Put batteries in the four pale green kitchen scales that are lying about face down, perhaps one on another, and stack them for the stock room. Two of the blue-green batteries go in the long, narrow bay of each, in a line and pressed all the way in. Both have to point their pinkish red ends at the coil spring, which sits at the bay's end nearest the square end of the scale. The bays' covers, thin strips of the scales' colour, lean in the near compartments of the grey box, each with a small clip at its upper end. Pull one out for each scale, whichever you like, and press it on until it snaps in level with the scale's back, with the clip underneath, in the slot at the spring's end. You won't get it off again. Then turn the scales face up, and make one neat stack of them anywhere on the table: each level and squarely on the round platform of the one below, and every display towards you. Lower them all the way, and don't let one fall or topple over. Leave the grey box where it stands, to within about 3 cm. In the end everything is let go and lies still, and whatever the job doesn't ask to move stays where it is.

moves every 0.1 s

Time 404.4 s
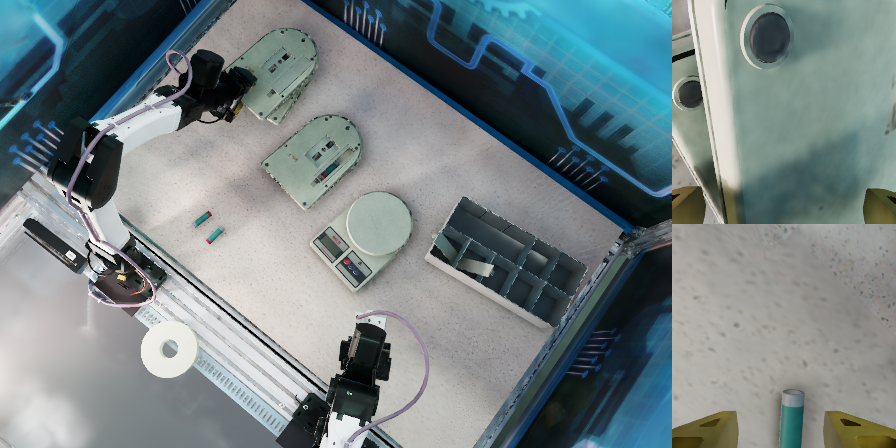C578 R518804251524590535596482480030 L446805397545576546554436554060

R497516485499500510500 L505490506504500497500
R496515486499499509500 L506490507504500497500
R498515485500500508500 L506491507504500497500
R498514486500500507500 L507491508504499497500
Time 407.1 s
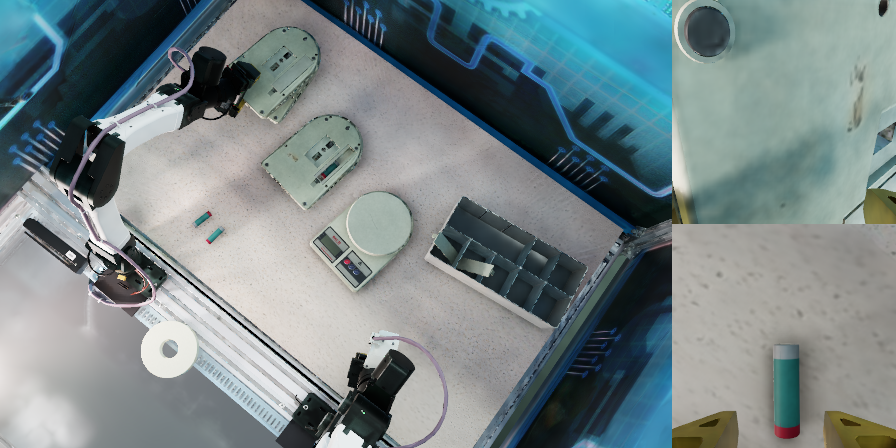C578 R519808244513592538596497474030 L449803400547573549551432552060

L499501498
L499501498
L499501498
L499501498
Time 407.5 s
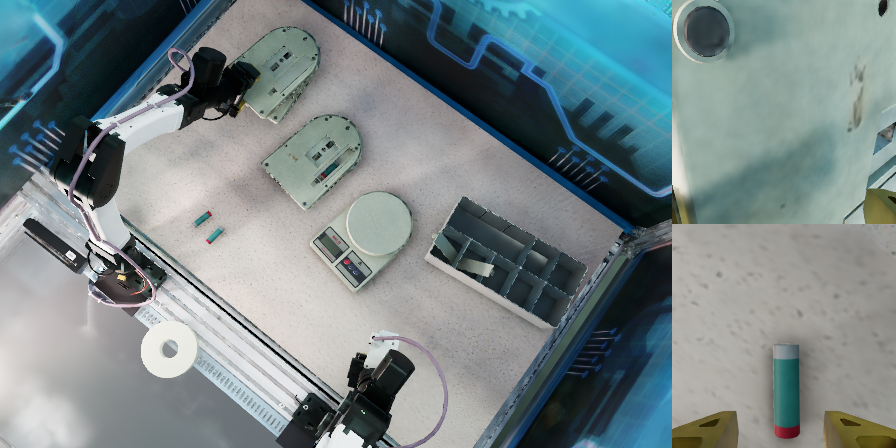C578 R519808244513592538596497474030 L449803400547573550551431552060

L499501498
L499501498
L500503500
L502504502
L502504502
L502504502
L505493506505501496495
L507483510511501491495
L507478510513501489491
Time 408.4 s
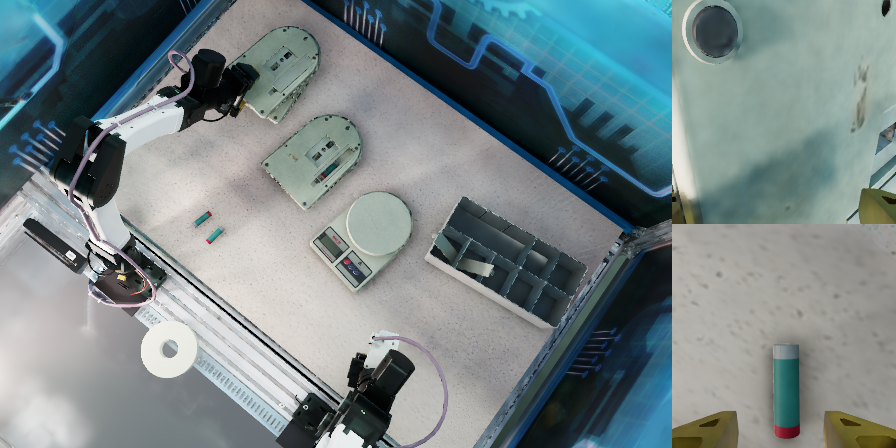C578 R519808244513592538596497474030 L449804400549571552550429550055

L506471510515500487494
L505464508515500485491
L505459507516501484494
L505456507517501483490
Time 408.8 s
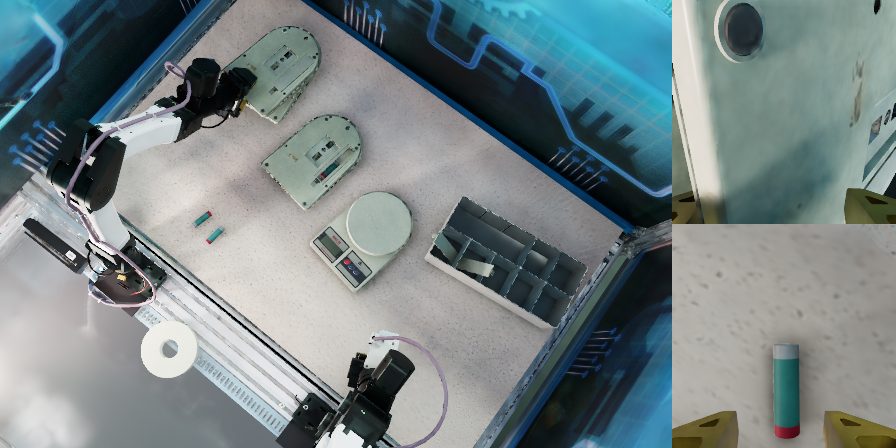C578 R519808244513592538596497474030 L449803399553562558544422544044

L506455507518502482492
R502507506 L506458507516502483488
R504513510 L506460509515502485492
R504517512 L506461509513502487500
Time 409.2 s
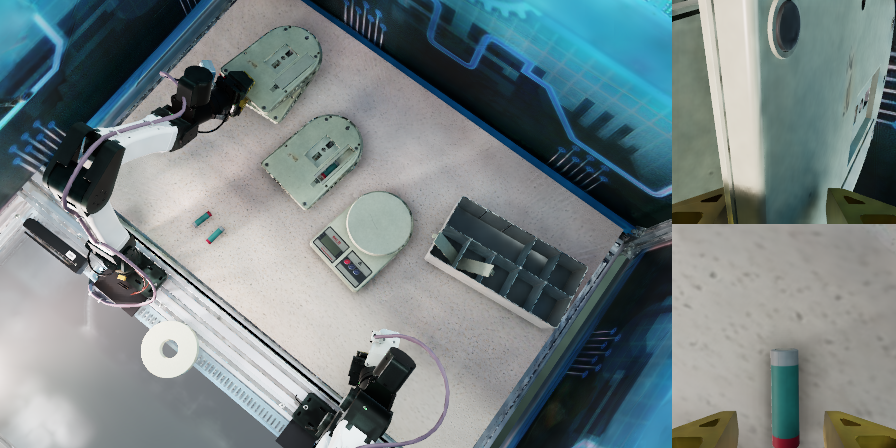C578 R519811244512592537596498473030 L449800399558552562537415537031

R505514513 L506462509512502488500
R506508514503500497500 L505465508511501489500
R506505514503500496500 L503467507510501490500
R506504512503500496500 L503469506509501491500
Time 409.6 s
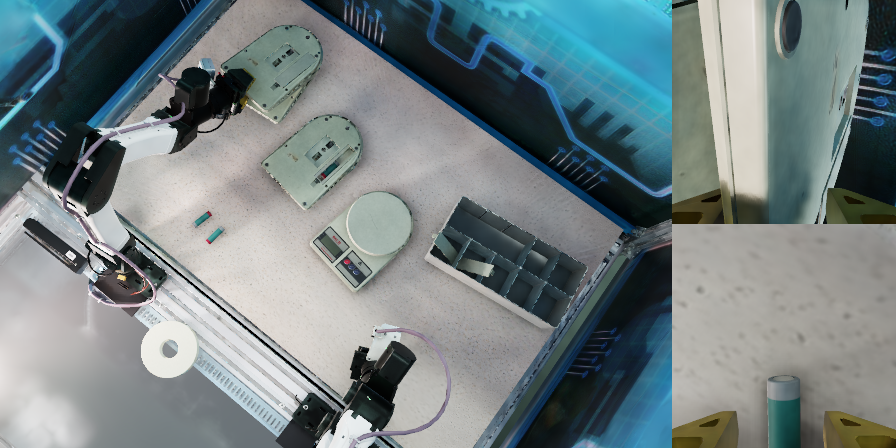C578 R520815247512592537596499473030 L450797399561547564532412534031

R505505510502500497500 L502470506509502492500
R505505508501501497500 L502471505509502492500
R504506508 L502472505509502493500
R503503506 L502473505508502493500
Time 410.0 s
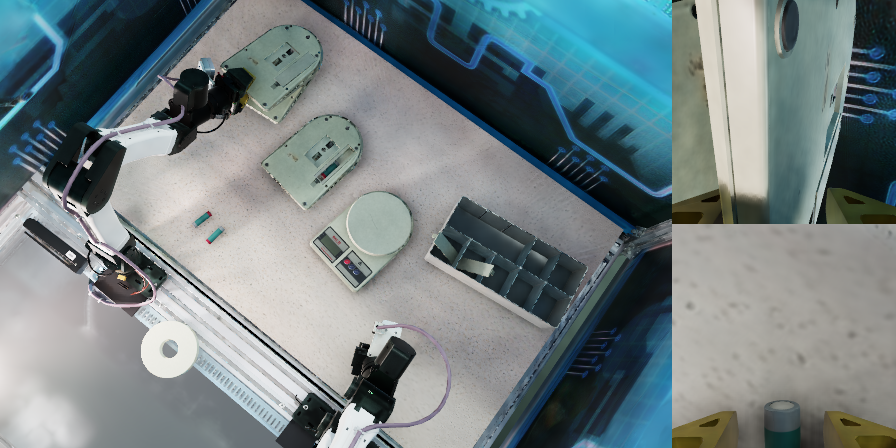C578 R521818249511592537596499473030 L450796400562544565530410531031

R503501505 L501474505507501494500
R503499503 L501477504506501495500
R502499502 L500483503504501496500
L500492502
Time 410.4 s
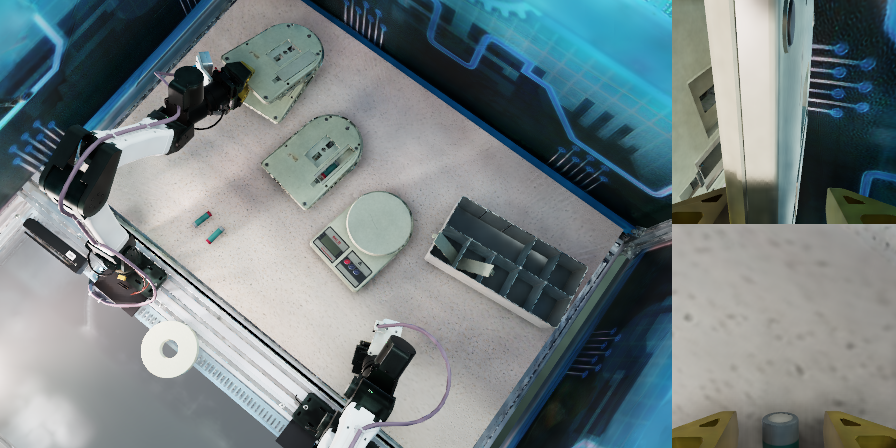C578 R521818250512592538596498473030 L451790401565536567526407525031

hold
L500502500
L500502500
L500502500
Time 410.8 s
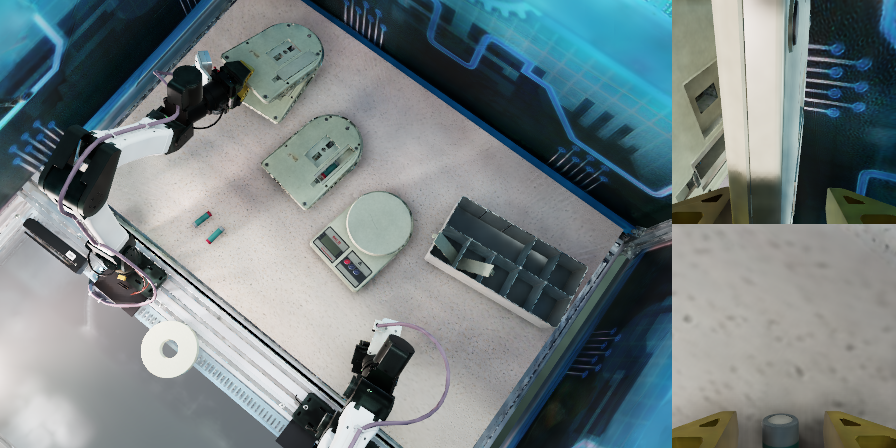C578 R521818250513592538596497473030 L451789401565536567526407525031

L500502500
hold
L500502500
L500502500
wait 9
R500500500501500500477 L500501500500499501469
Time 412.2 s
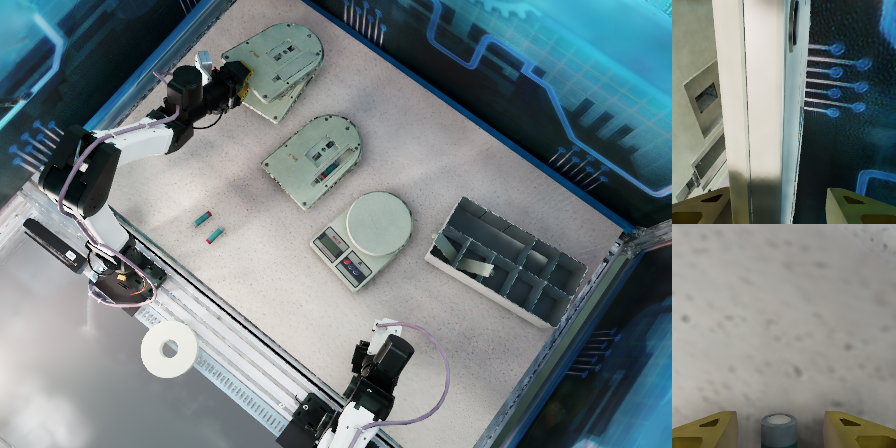C578 R521818250513592537596497473024 L451789401565536567525407525024

R500500500501500500477 L500502500500499501469
R500500500500500500490 L500501500500500501484
R500500500500500500495 L500501500500499501484
R500500500500500500495 L500501500500499501484
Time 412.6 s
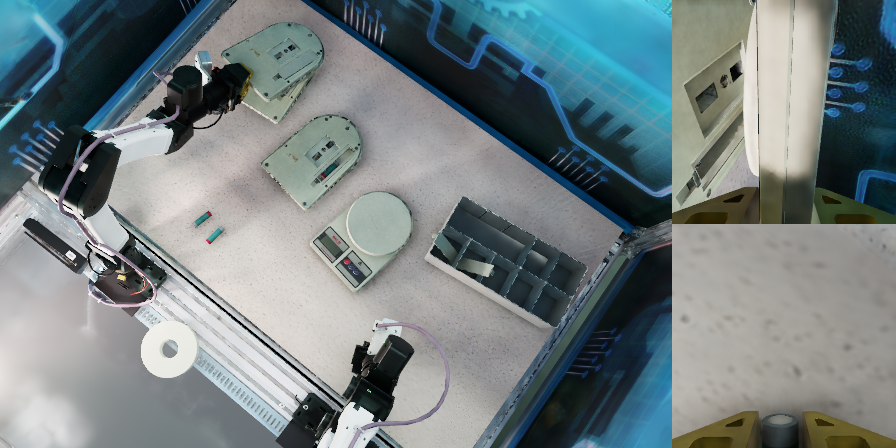C578 R521818250514592538596497473013 L451789401565536567525407525017

R500500500500500500495
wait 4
R509479502498504501490 L498479498505500498490
R517459504496509502490 L496456495510500496490
R533444507492515504490 L499435490516501496490
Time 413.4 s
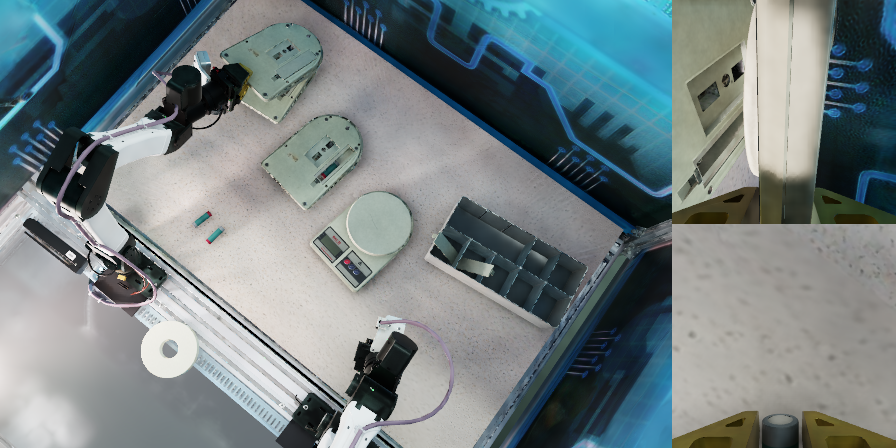C578 R524810253515591538595497470013 L449788400564537567526407526017

R543443507489520505490 L503417488524502495490
R529469496488516507490 L507424492524503494490
R520482490486514508490 L512436492524505497490
R516483487487514509490 L515449492522505501490
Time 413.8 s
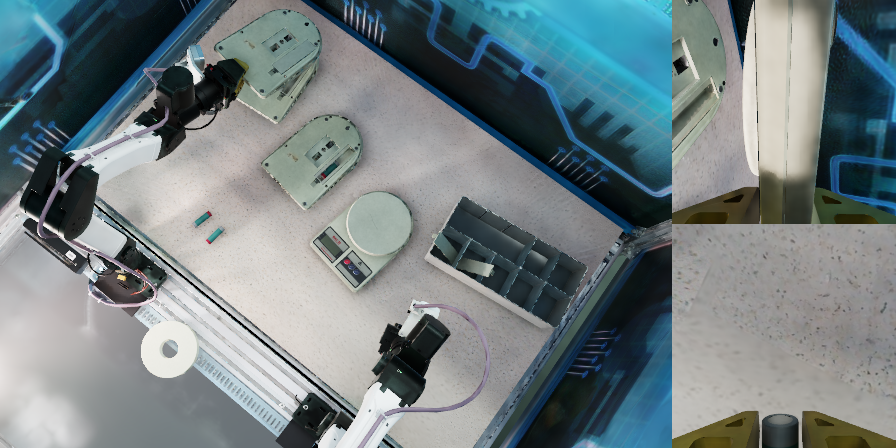C578 R536798256518594530590497456013 L450775397565530570528405515017

R524474493487516508490 L519453491523506504490
R521477495491513505490 L516452493521505502490
R509489491492509505490 L518446493522506505490
R498499486493505505490 L521441493523506508490
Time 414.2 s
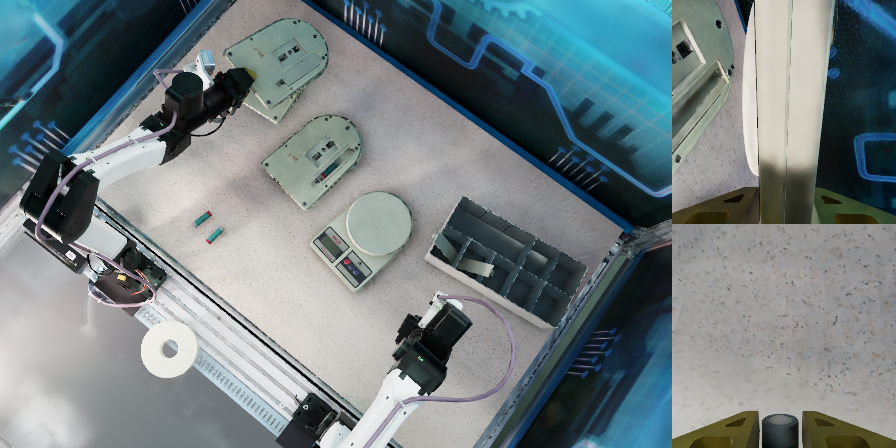C578 R542791258519595524585497447013 L455777392565534568540409508017

R496502487493503505490 L524437492524507510490
R498501490495503504490 L526436491523508510490
R500500492495503503490 L524438490522509511490
R500500493496503503490 L521443490520508512490
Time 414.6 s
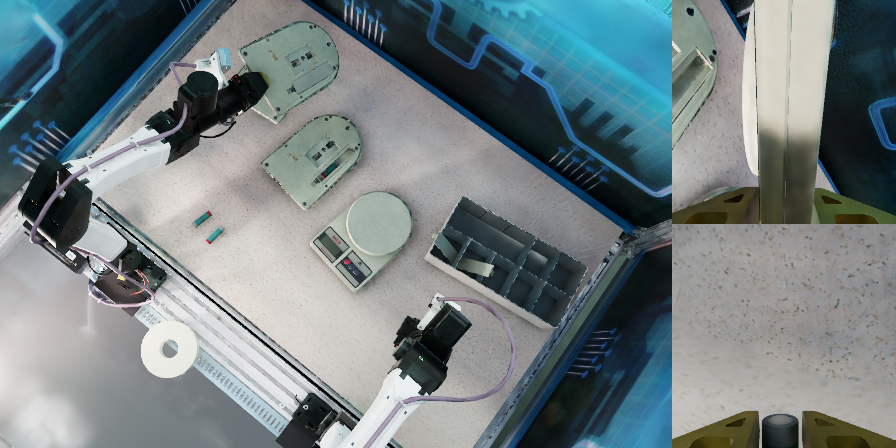C578 R542792256517596521584497446013 L462771387565539565556417494017

R501499494497502502490 L520447490519508512490
R500499496 L519449489517508512490
R500499498 L518450489516508512490
L518450490516509511490
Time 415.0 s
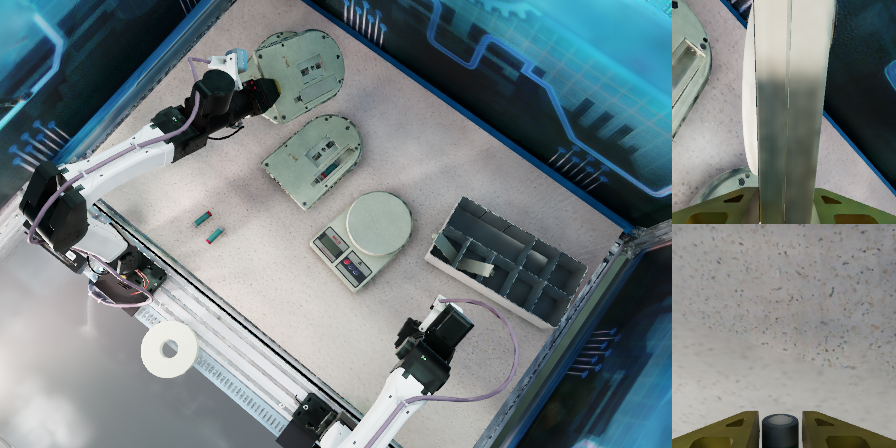C578 R542791255516597519583497445013 L468767382563548561569430483017

L518452490515509511490
L518456490514509511490
L518461490512509511490
L519466490511509512490
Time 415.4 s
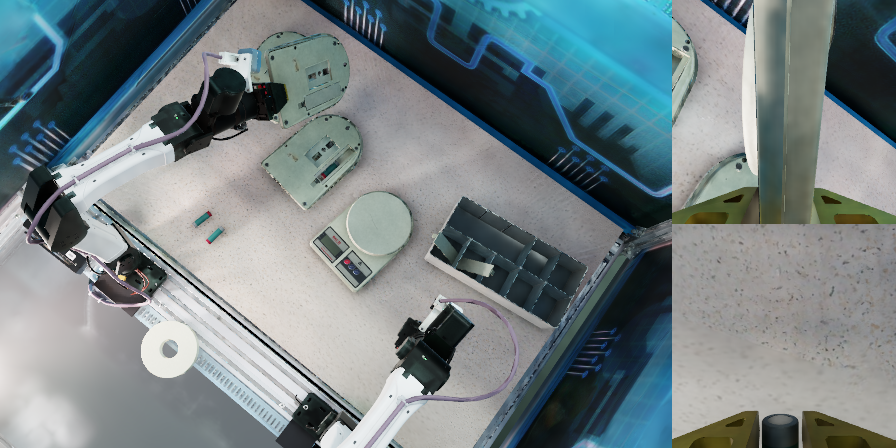C578 R542791255516597518583497445013 L472759376562553558576443471017

L519472490509510513490
L519477490508510514490
L518479488508511514490
L518479487508511514490
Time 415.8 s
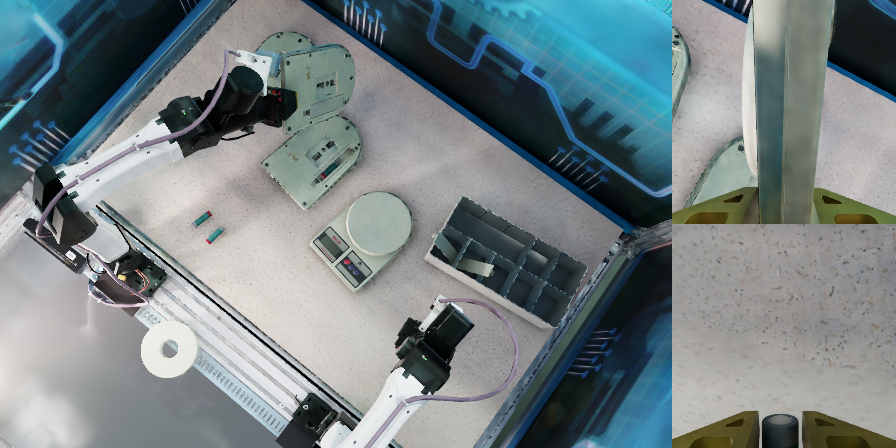C578 R542791255516597518583497445013 L477755371558561553581457461017

L518478486508512514490
L518478485509512513490
L518479484509513513490
L517481482509514514490
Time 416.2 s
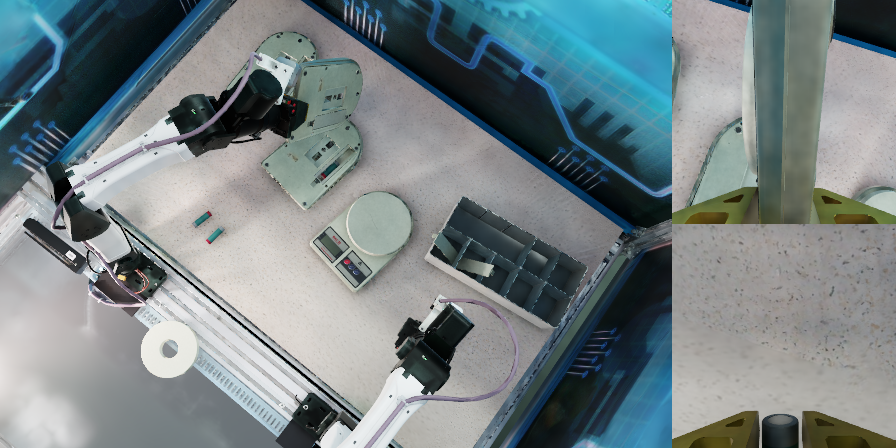C578 R542791255516597518583497445013 L482752364555568548580471448017

L519482479510515515490
L519484477511517515490
L518487474512518515490
L517490473513519515490
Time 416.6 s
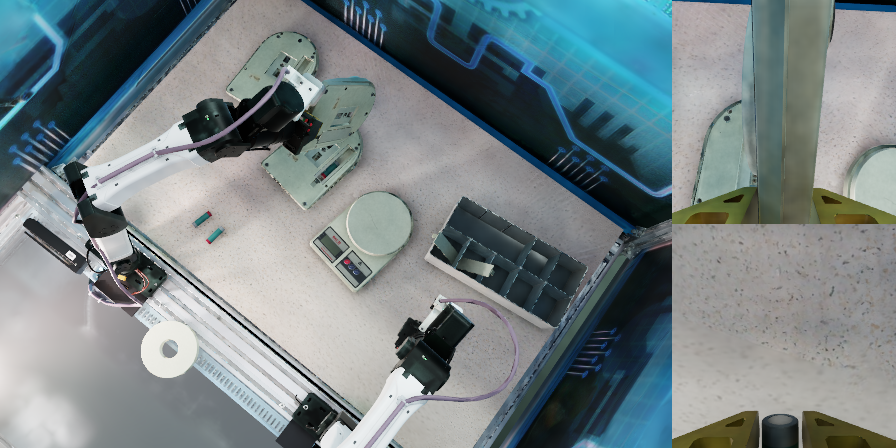C578 R542791255516597518583497445013 L488748354553573543572488432017

L517493473515519513490
L517496473517520512490
L517498474520520509490
L518498476522519507490
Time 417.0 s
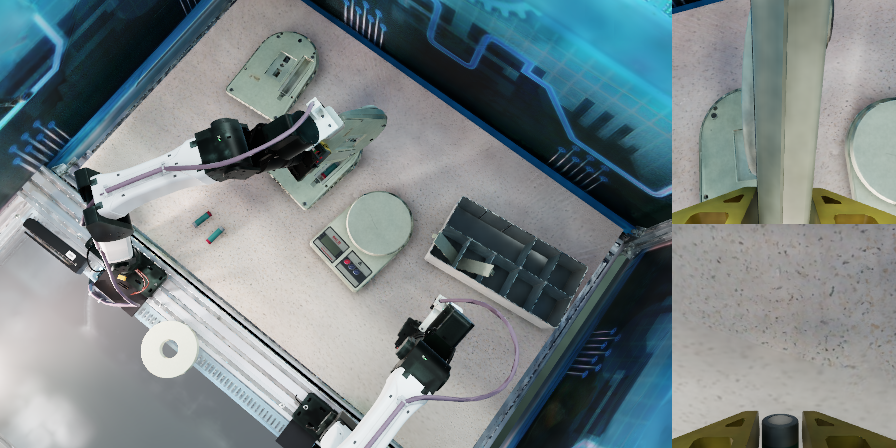C578 R542791255516597518583497445013 L492750343552575541556506417017

L518501479523518504490
L516499480525517501490
L515490483526515496490
L515477485526514491490
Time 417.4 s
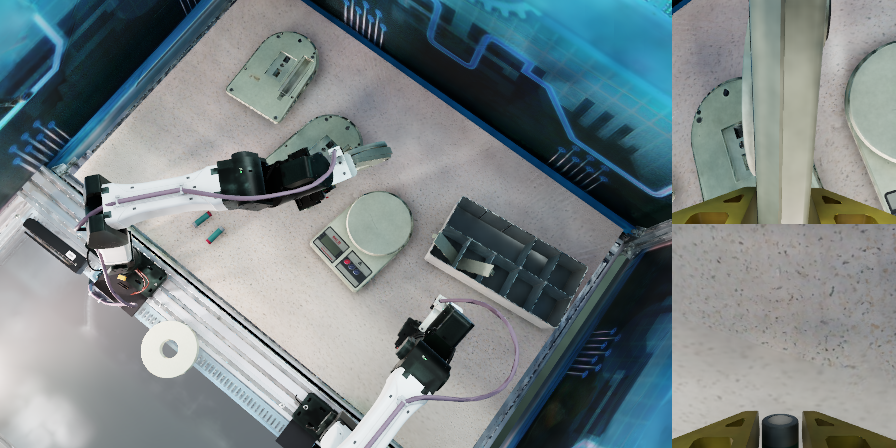C578 R542791255516597518583497445013 L494762332550576542534527410017

L516468488526512486490
L516467491526511485490
L515471492526509486490
L515474492525508486490
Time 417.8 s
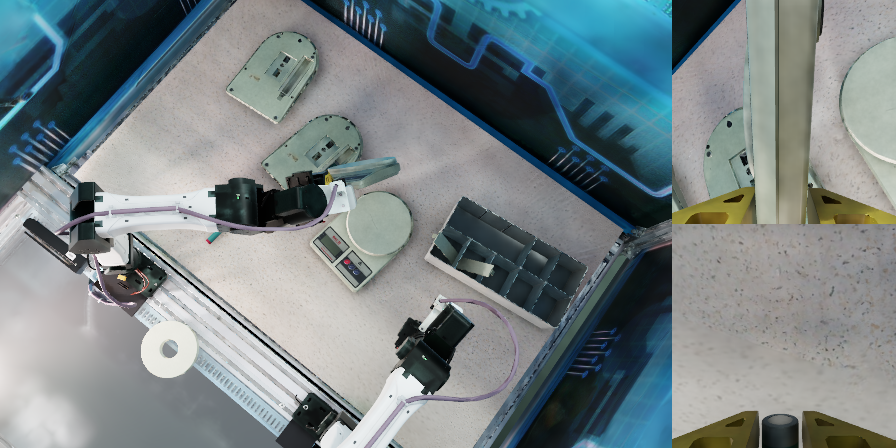C578 R542791255516597518583497445013 L496764326558567547521544413017

L515476492524507487490
L514475492523507487490
L513473493523506486490
L512471493523505485490
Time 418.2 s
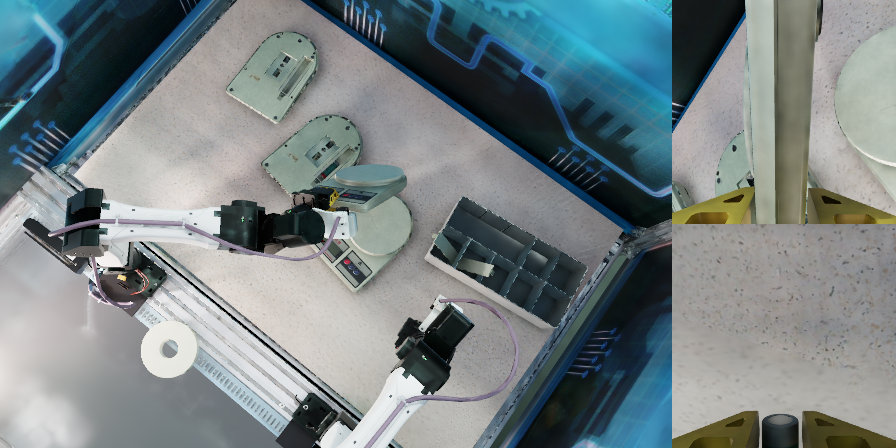C578 R542791255516597518583497445013 L498770320563559551509559420017

L511471493523504485490
L511471492523504486490
L510471492522503486490
L509473493522502487490
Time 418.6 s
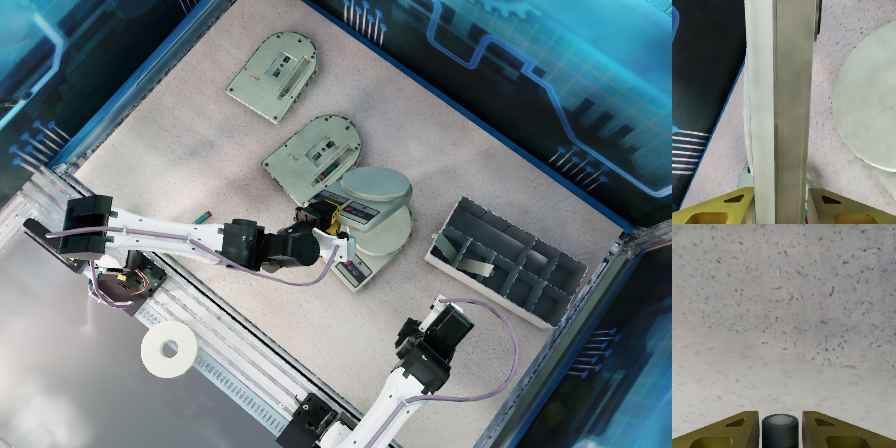C578 R542791255516597518583497445013 L500773315568549554501573432017

L508475494521501487490
L508478495520500488490
L507482495519500489490
L508487494519499490490
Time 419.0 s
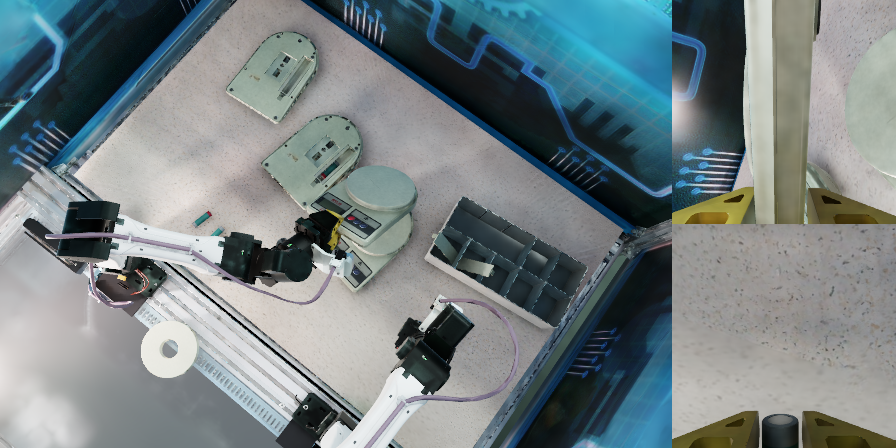C578 R542791255516597518583497445013 L500774312573538557498584446017

L508497492520500493490
L508506489522500496490
L506511488521500500490
L504509488519499501490
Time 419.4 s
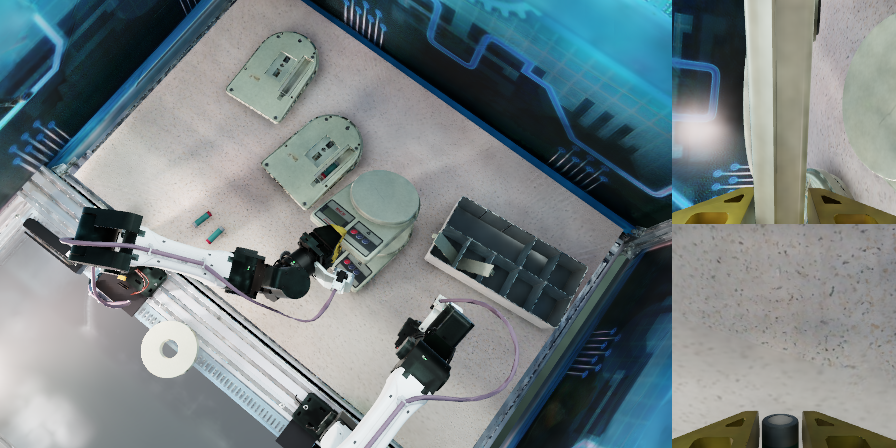C578 R542791255516597518583497445013 L502781306574531559490593464017

L503503491516499500490
L502495497512497497490
L501495499510497497490
L501497500509496498490
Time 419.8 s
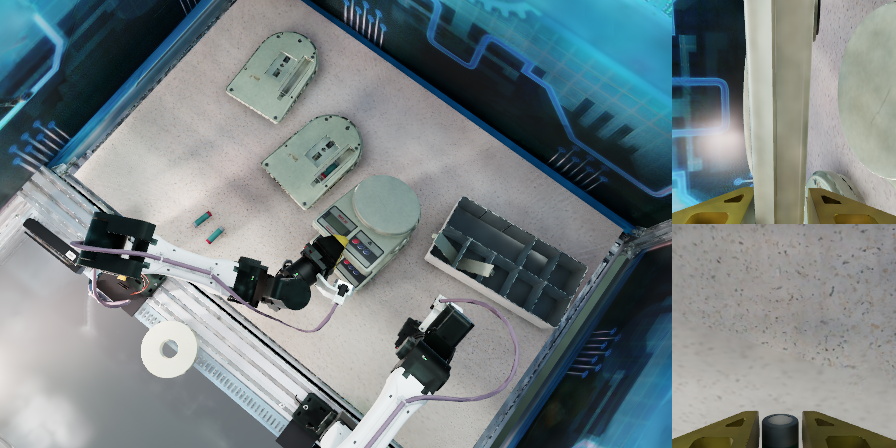C578 R542791255516597518583497445013 L502783304574528560484596475017

L500500499508496498490
L500503497507497499490
L500502497506497499490
L500501498506497499490
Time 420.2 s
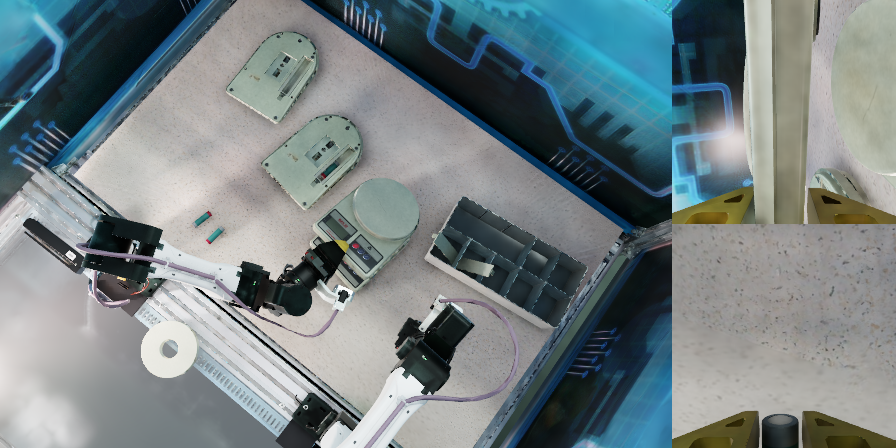C578 R542791255516597518583497445013 L502786302574528561479596481017

L500501499506497498490
L500500500505497498490
L500497501503496496490
L500495502502496495490
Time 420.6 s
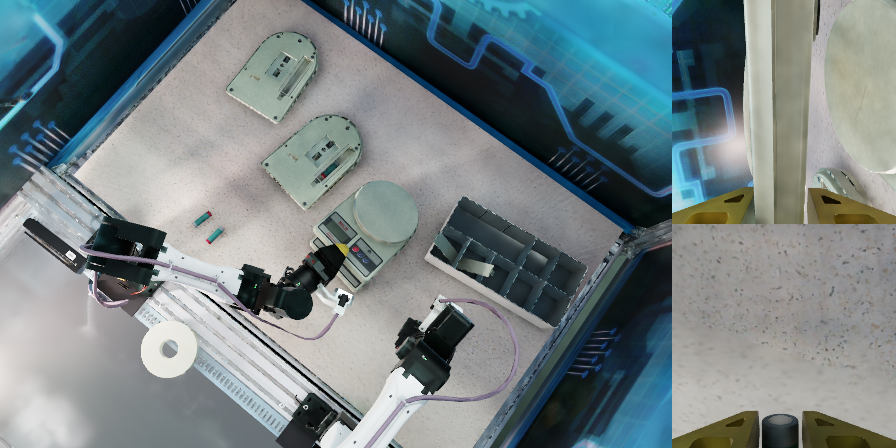C578 R542791255516597518583497445013 L502787301574528561476596485017

L500495503502496495490
L500495503502496495490
L500495503501496495490
L500495503501496495490
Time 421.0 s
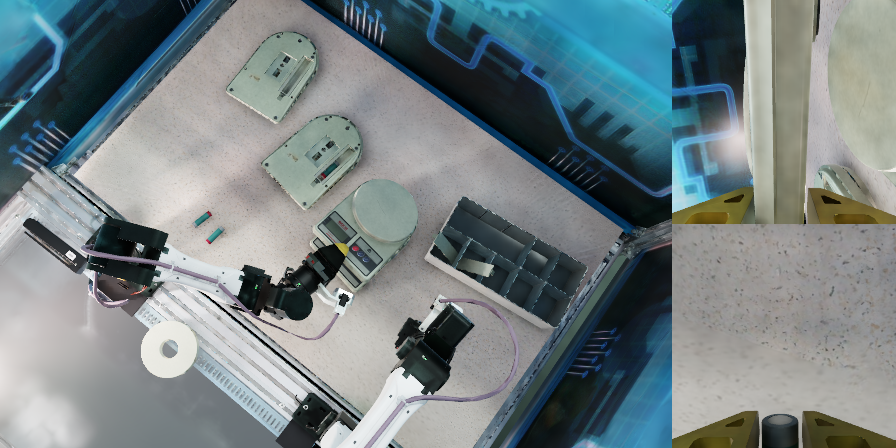C578 R542791255516597518583497445013 L502787301573527563477596485017

L500495502500497496490
L501496501500498497490
L501498500
hold
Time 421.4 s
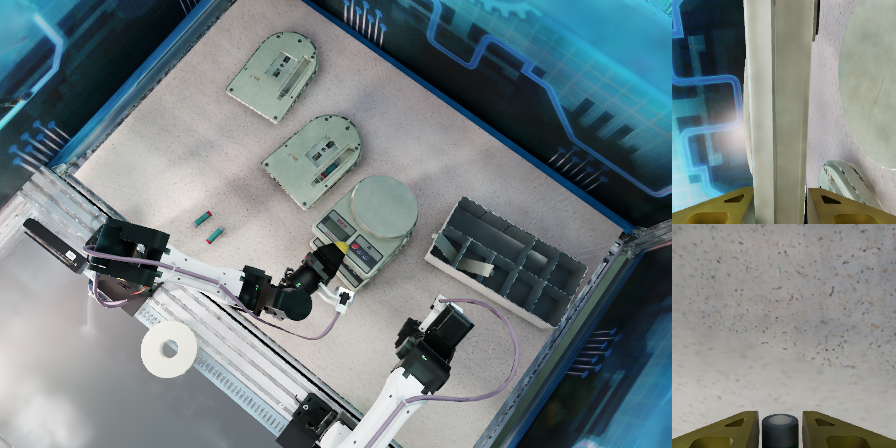C578 R542791255516597518583497445013 L502786302572524565481597485017

hold
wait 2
L501503499500503500490
L500506500499505499490
L500509500499506499490
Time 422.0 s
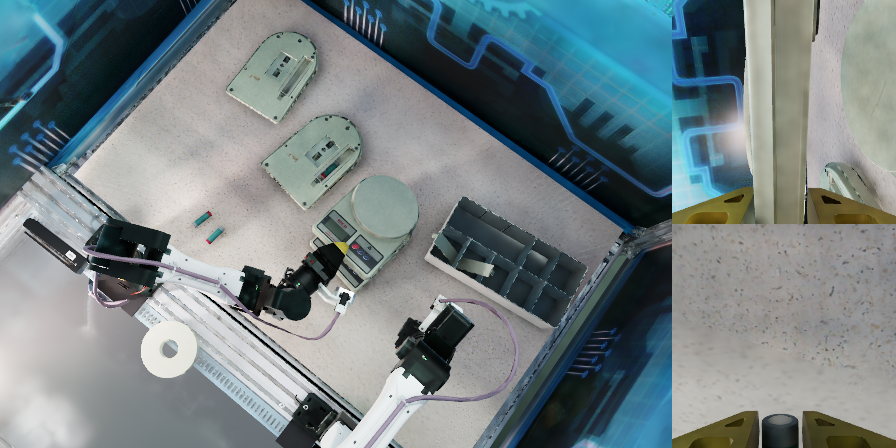C578 R542791255516597518583497445013 L502786301573523565482597486017

L499512500498508500490
L501509498498507500490
L502505499498505500490
L502501501499503499490
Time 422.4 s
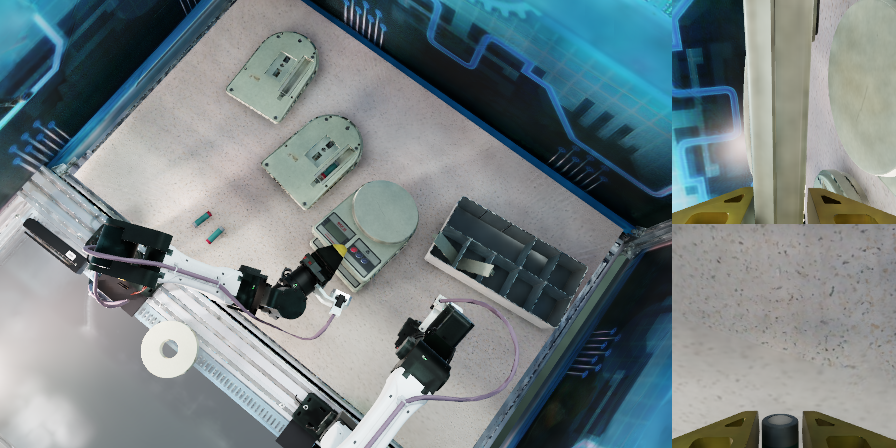C578 R542791255516597518583497445013 L502788301575524561481597486017

L502501502499503499490
L502502502
L501503502
L500504502
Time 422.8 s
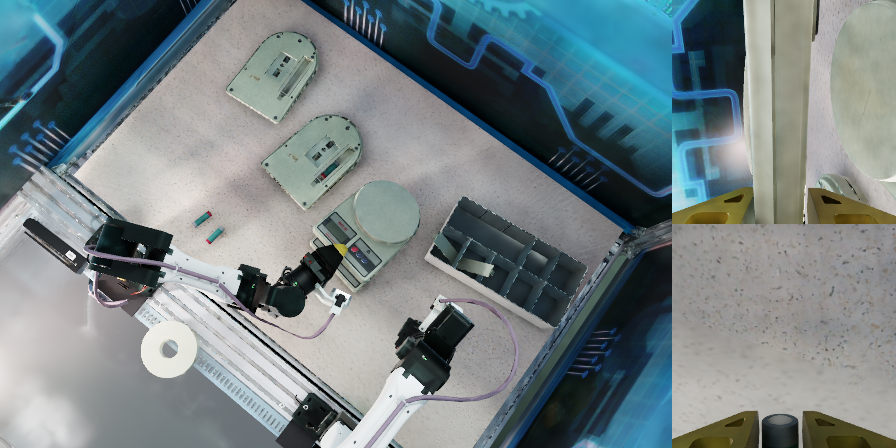C578 R542791255516597518583497445013 L502788301576523560482597486017

L500502501
hold
hold
L501498500
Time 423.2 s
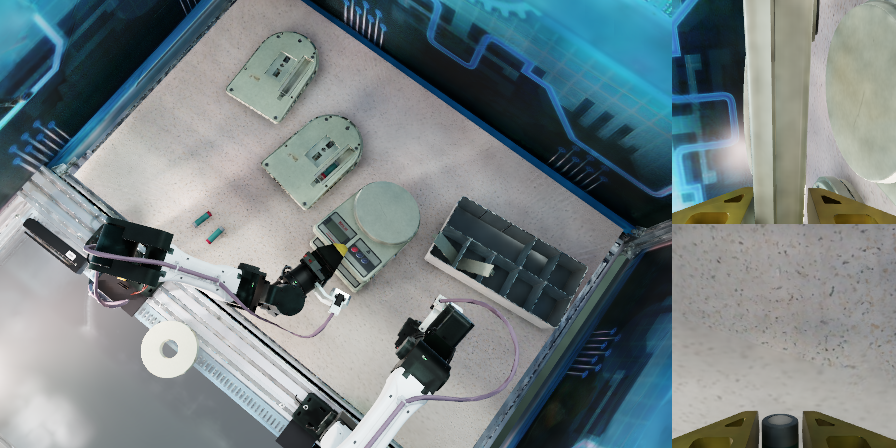C578 R542791255516597518583497445013 L502789301577524559481597486017

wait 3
L499503500
L499508500
L498512500
L497517500501499501490
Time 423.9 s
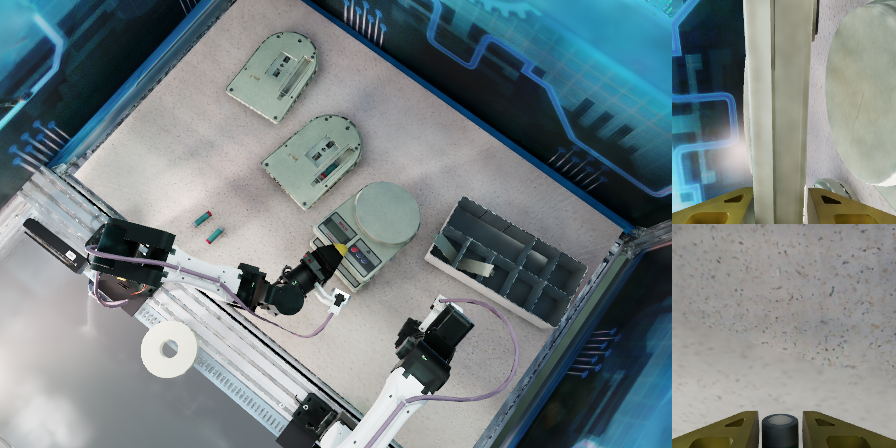C578 R542791255516597518583497445013 L502790301577523559482597485017

L498514500
L498509500
L499503500500499500520
L499500500500499500520
